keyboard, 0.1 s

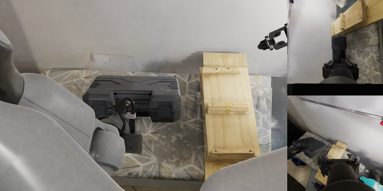R 268 635 575, -26 84 47, 89 2 45, 89. L -58 815 521, 20 63 75, -3 77 -64, 23. Camera 994, -3 83 56, 100 4 0

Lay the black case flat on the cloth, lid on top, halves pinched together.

L> a2 f19 s13 i6 x23
